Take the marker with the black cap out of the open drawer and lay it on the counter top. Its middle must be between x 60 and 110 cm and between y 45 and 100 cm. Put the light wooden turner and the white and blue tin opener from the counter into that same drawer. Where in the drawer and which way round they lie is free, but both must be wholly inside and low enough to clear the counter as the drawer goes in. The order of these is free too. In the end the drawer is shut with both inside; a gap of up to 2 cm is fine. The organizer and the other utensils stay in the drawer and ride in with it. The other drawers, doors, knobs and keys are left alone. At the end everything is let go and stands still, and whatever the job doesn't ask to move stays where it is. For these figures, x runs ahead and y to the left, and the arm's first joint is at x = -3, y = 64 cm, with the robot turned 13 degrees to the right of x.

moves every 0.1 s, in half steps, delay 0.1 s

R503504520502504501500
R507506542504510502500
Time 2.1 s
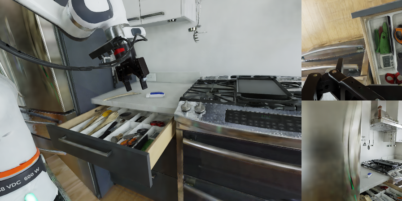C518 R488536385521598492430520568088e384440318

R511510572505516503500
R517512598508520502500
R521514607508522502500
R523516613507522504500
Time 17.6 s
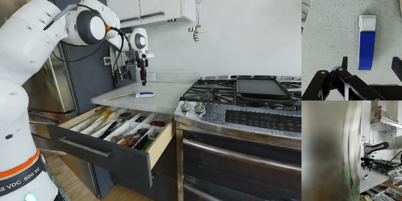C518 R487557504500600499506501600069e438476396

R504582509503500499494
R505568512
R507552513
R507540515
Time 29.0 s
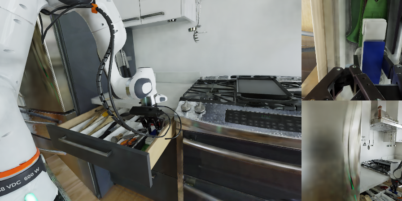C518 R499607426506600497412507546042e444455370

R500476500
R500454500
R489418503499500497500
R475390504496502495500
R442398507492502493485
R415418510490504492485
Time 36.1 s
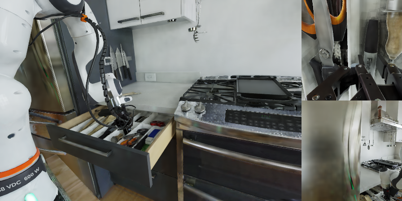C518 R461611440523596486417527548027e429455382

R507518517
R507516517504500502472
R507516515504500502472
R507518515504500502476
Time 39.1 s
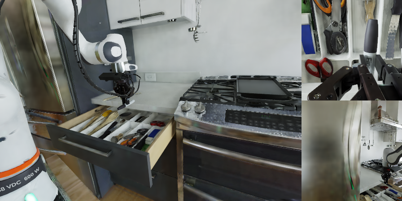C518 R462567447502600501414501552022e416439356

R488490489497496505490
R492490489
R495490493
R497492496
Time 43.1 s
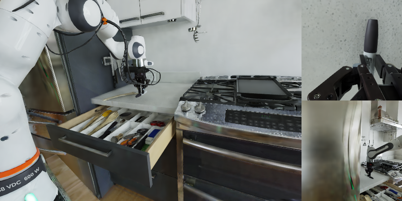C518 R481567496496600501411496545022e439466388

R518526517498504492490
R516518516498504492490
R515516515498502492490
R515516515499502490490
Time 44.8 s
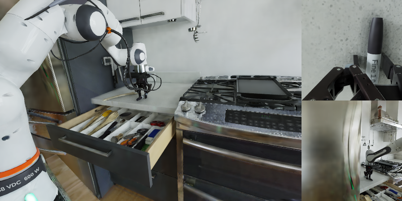C518 R483576498499600499411499546042e441472393

R504490502
R501494498
R500498496
R498500495
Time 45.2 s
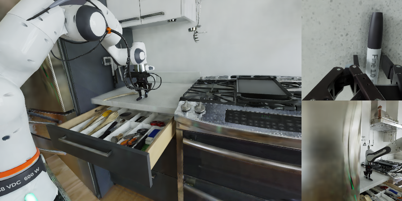C518 R484575499500600500411500546042e440473393

R498500495
R498500495
R498500495
R498500495
R497500496
R497500496
R498500495
R498500495
R497498496
R497498496
R499496497
R499496497
hold
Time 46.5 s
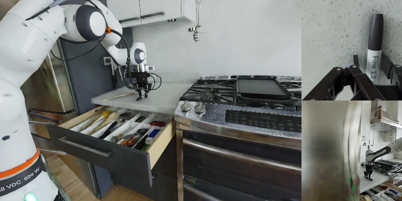C518 R484575499500600500411500546042e440472393

hold
hold
hold
hold
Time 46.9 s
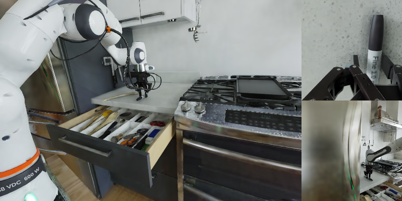C518 R484575499500600500411500546042e440471392

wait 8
R499480502
R499460502
R493422505500512500500
R485390507497524501500
R457398515496532503528
R435418528495534504528
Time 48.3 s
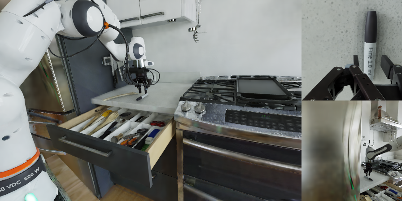C518 R483563500501600502415500553045e438469391

R420448534495532504525
R412478541495530504515
R413494543494530503506
R417502544494532503500
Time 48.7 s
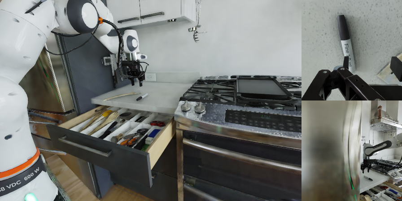C518 R472557505501600502422499563070e434467392

R418506546494532503500
R420508550496532503500
R425510550496530503500
R448508537495524502500
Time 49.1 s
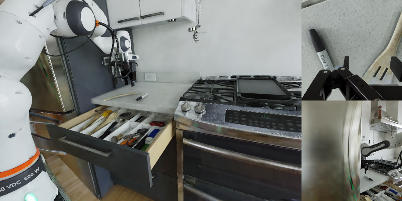C518 R459557511501600502432499573070e429468395

R457506533494522503500
R463506530494520503500
R464506528495518502500
R465506526495516502500
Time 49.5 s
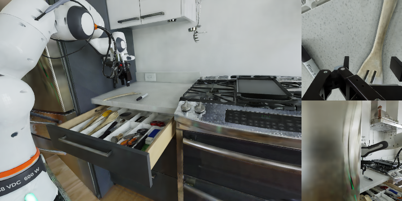C518 R452557516501600502439499579070e427471398

R469506524495514502500
R473506520495512502500
R483506514495510502500
R487506511495510502500
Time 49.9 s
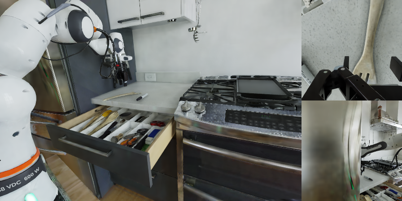C518 R447557519501600502443499582070e425473400

R487504511495510502500
R484504512495510502500
R479504514495510502500
R483506511495508502500
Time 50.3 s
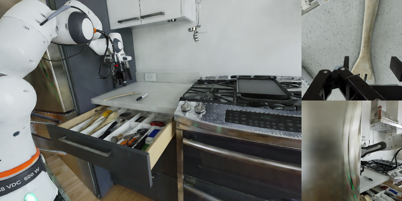C518 R446557520501600502445498584070e424474401

R486506508495506502500
R493506505494504503500
R496504503494504503500
R496504503495504502500
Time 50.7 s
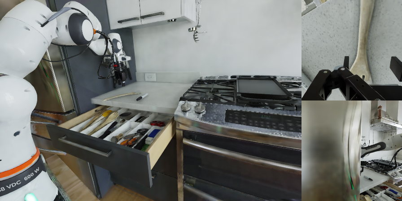C518 R444558520501600502446499584070e424475402

R497502505
R497496510
R498492508
R502490505
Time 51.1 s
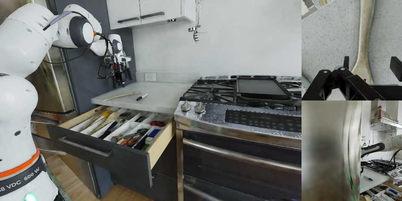C518 R443559521500600500447500585070e423477403

R504492502
R504496497
hold
R500502496
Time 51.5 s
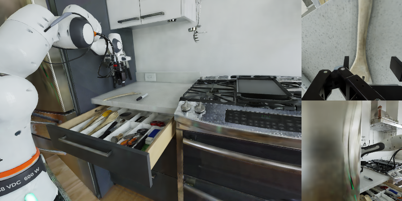C518 R444558521500600500448500585070e423477403

R499502497
R499502497
R499502497
R499502497
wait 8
R504520497500500500476
R507542495500500500476
R509570496502500501480
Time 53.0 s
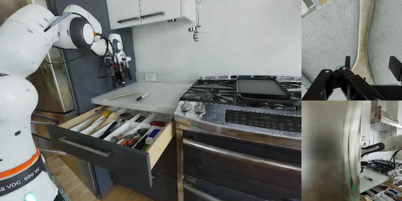C518 R444559520500600499448501585061e423477403

R509588500502500501489
R506572506
R502558508
R502542513
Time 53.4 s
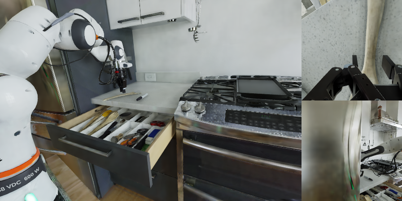C518 R445570519499600498448502586045e424479404

R502532513
R502530513
R503522511
R505516512
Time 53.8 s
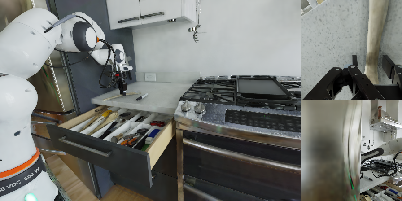C518 R444575519499600498448501586045e425480405

R505508512
R505506512
R505504512505498498460
R505504512504498497460
